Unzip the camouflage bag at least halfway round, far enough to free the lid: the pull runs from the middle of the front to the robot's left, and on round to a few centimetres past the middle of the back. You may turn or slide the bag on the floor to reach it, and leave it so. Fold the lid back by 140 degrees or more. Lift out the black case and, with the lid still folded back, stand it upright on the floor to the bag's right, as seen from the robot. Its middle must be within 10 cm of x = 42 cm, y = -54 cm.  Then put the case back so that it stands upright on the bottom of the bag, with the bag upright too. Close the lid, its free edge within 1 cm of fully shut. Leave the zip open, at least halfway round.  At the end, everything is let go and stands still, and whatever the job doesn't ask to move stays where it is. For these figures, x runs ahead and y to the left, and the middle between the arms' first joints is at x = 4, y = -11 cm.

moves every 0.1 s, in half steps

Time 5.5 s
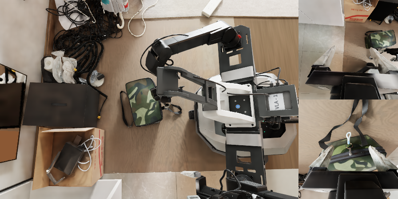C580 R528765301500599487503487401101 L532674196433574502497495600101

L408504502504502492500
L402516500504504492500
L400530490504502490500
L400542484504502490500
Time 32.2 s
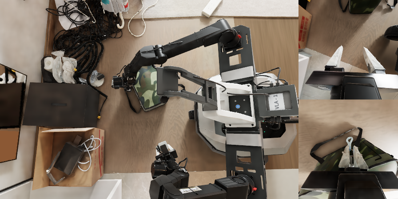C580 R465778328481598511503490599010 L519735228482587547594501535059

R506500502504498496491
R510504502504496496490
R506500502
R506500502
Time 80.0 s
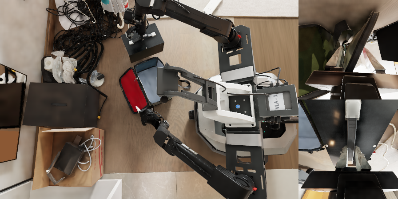C580 R492752402500600498462502592019 L487784295445556562416468455059

R502516498
R502524498
R502528496
R502520498
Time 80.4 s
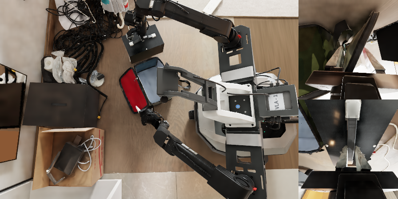C580 R492756402500600498462502592019 L487784295445556562416468455059

R502518498500500498490
R500516498
R498518500
R498514498
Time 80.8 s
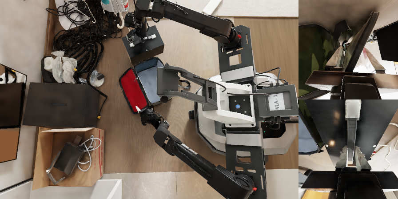C580 R492759402501600499462502592019 L487784295445556562416468455059

R500514498
R502514498
R500510500
R500508500
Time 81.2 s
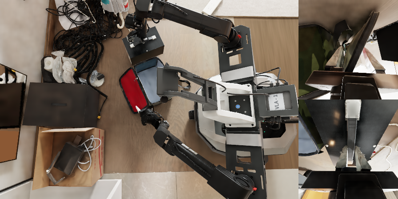C580 R492761402501600498462502592019 L487784295445556562416468455059

R500506500
hold
hold
hold
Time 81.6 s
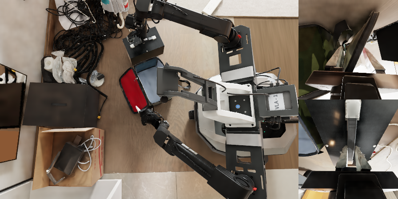C580 R493762402501600499462502592019 L487784295445556562416468455059

hold
hold
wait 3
R500506500
R500512500
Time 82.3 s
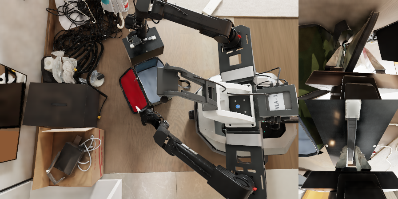C580 R492762402501600499462502592019 L487784295445556562416468455059

R500518500
R502520500
R504516500
R502514500
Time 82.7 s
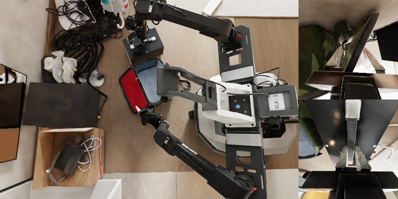C580 R492765402501600499462502592019 L487784295445556562416468455059

R502512500
R500512500
R500512500
R498514500
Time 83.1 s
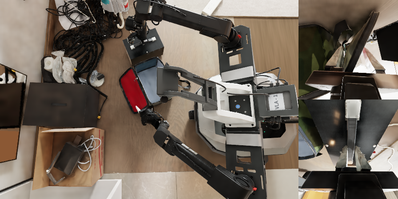C580 R493766402502600499462502593019 L487784295445556562416468455059

R498516500
R500516500
R500516500
R498516500
R498516500
R498516500
R500516500
R498516498
R498516500
R498516500
R500516500
R498516500
R498514500
R500516500
R500516500
R500516500
R498514500
R498514500
R498516500
R498516500
R500516500500500500525
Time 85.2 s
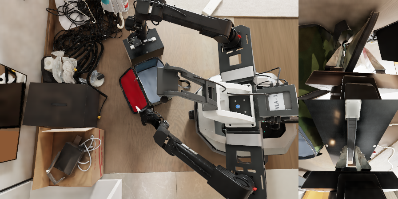C580 R492766402502600498462502593021 L487784295445556562416468455059

R498516500500500500525
R502516500500498500521
R530526493498500492500
R536528493496502490500
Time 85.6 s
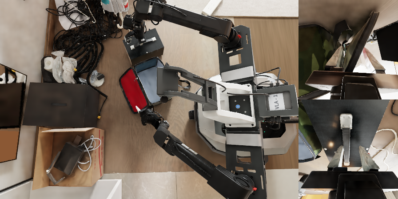C580 R487764403497600500461499592044 L487784295445556562416468455059

R532524493498502490500
R528518493498500490500
R520512492496500494500
R510504494
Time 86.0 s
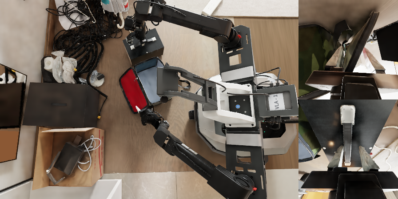C580 R490766403500600500462500592044 L487785295445556562416468455059

R502500496
hold
hold
R506500496
R510500492
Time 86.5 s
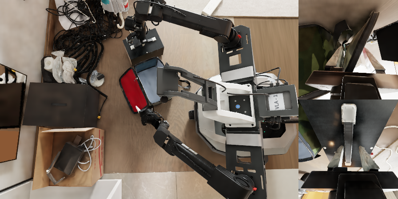C580 R490766403500600500462500592044 L487785295445556562416468455059

R514498490
R512498492
R504496496
R498496498
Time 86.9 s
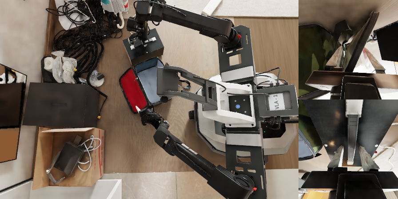C580 R494767402501600499462501593044 L487785295445556562416468455059

R496496498
R498498498
R498498498
hold
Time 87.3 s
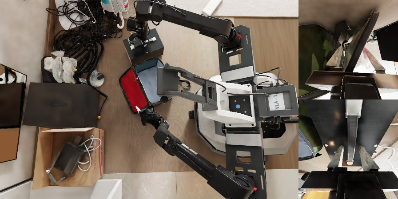C580 R494767402500600499462501592044 L487785295445556562416468455059

hold
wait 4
R496500498500500500460
R492500498500500500460
R494500498500500500469
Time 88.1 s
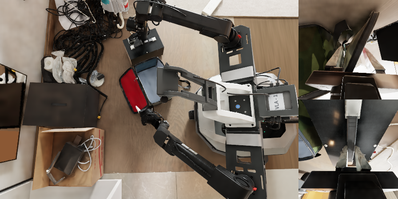C580 R493767402500600500462500592019 L487785295445556562416468455059

R500502494498500498482
R500502494498500500481
R500502494498500500481
R498502496
R496500496
